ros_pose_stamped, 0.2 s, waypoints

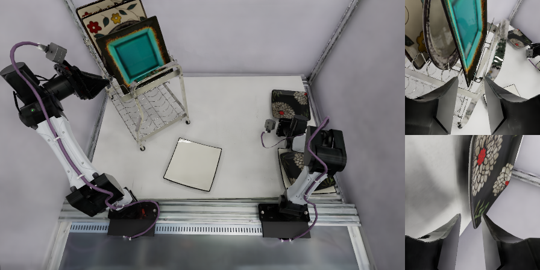R 422 -411 45, 82 -8 -56, 56 -5 83, 29. L 317 346 452, 77 -63 -11, -60 -77 20, 38. Camera -171 15 969, 49 1 -87, 2 -100 -1
right_pose: {position: {x: 0.4225, y: -0.4108, z: 0.0449}, orientation: {x: 0.654, y: 0.593, z: 0.316, w: 0.347}}
right_gripper: {position: 0.0289}
left_pose: {position: {x: 0.3171, y: 0.3461, z: 0.4521}, orientation: {x: 0.723, y: -0.179, z: 0.603, w: 0.287}}
left_gripper: {position: 0.0377}

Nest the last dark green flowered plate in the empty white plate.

right_pose: {position: {x: 0.4387, y: -0.4135, z: 0.0373}, orientation: {x: 0.656, y: 0.593, z: 0.313, w: 0.347}}
right_gripper: {position: 0.0294}
left_pose: {position: {x: 0.3170, y: 0.3459, z: 0.4522}, orientation: {x: 0.723, y: -0.179, z: 0.603, w: 0.287}}
